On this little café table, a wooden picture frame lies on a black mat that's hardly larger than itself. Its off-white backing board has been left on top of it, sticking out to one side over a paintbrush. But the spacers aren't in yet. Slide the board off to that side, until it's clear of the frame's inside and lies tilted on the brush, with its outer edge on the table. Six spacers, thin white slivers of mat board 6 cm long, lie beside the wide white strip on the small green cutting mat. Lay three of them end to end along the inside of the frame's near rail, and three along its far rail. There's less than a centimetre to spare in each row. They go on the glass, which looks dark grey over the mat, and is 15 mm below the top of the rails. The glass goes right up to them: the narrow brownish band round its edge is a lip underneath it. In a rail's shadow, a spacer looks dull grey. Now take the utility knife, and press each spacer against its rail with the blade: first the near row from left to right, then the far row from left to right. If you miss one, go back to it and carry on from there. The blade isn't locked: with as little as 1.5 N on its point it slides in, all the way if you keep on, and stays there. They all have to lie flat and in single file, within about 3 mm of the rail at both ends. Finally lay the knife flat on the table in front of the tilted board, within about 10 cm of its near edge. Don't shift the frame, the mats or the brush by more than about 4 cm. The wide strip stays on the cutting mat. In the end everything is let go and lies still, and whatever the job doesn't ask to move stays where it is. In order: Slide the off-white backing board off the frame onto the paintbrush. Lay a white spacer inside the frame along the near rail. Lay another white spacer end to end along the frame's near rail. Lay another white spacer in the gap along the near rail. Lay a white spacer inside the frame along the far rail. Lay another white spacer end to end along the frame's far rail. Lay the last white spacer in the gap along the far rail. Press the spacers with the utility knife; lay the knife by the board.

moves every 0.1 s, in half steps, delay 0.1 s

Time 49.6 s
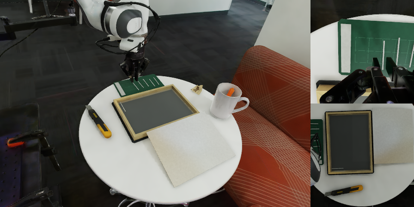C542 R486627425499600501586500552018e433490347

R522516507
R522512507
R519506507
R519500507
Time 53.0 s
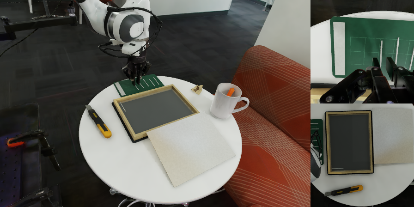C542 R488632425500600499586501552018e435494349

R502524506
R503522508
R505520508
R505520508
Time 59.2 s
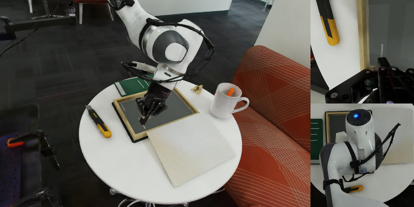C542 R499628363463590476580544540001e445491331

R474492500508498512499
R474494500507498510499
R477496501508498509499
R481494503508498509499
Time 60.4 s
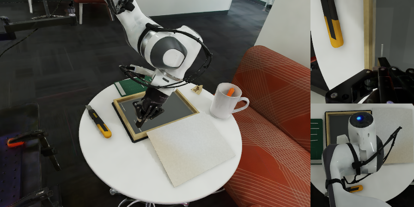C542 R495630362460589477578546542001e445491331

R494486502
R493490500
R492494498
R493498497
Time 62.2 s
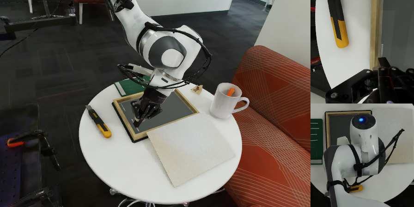C542 R493629361458588478577547543001e445490330

R505522497
R506522498
R506522498
R507522500
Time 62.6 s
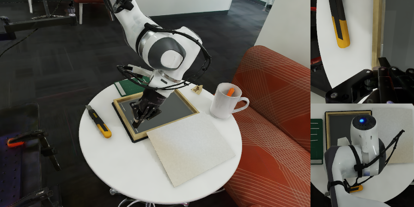C542 R492630361457588478577548542001e445490330

R507524500
R508524502
R510524501
R510524501
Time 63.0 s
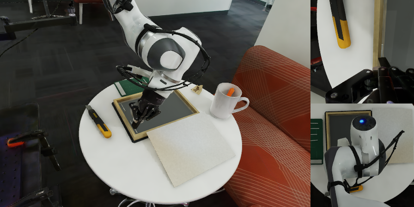C542 R492630361457588478577548542001e445490330

R510524501
R509520499
R506514498
R506506498
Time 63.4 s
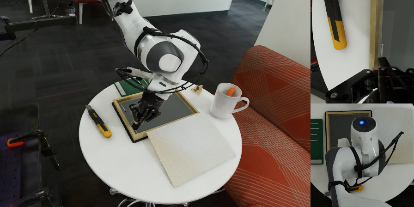C542 R492633361459589479578546543001e445491330

R506500498
R506498498
R506498498
R506498498
R504498499
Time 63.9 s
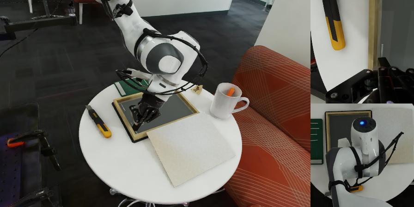C542 R493633361459589479578546543001e446491330

hold
hold
hold
R501498502498500501514
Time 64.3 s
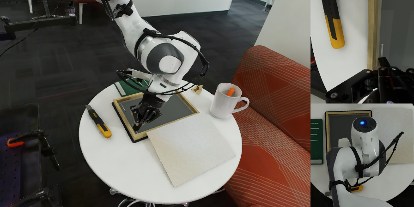C542 R493633361459589479578546543001e446491330

R498500501
hold
R500504500500502500492
R497506499498502501489
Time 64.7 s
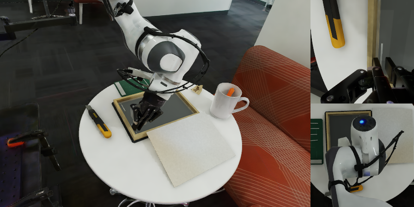C542 R494632361459589478578546543013e446491330

R497506499498502501492
R498504501
hold
hold
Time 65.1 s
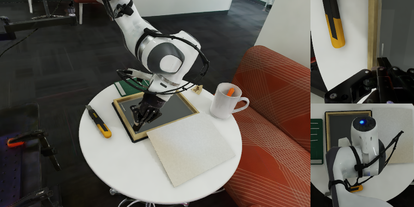C542 R493633360459588478577547543004e446492330

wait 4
R503488505
R509478506
R510456508501500497496
R508438509503500493514
R500436533505500489514
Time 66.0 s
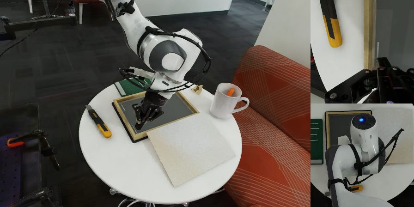C542 R496631362461589478578545543003e445491331

R494438557507500486515
R487446571509500485506
R482462586511500483500
R480474590512500482500
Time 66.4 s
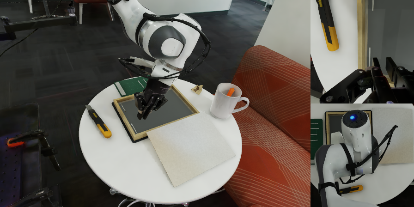C542 R498625372468593480580538546018e442489333

R478482591513500484500
R481484565511502488500
R481484565511502488500
R485484572511502488500
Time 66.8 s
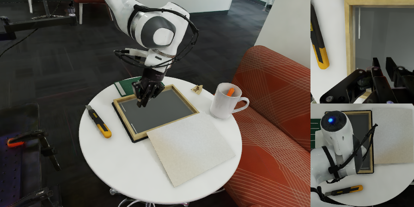C542 R496625385475595484582530548018e439488336

R486484584512502485500
R487484568511502488500
R490486571511502488500
R494486578511502488500
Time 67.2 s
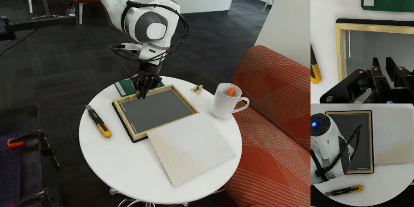C542 R495624395481597487584523550018e438488339

R496488589512502485500
R495490573510502489500
R497494576510500486500
R501496581510500486500
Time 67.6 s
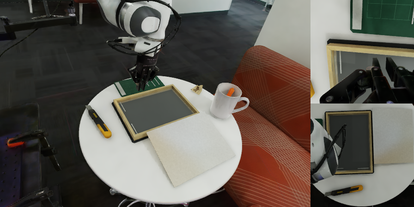C542 R494623408487599492585515551018e435489343

R503498589511500483500
R504498572508500487500
R504504564507500486500
R509508557506500487500
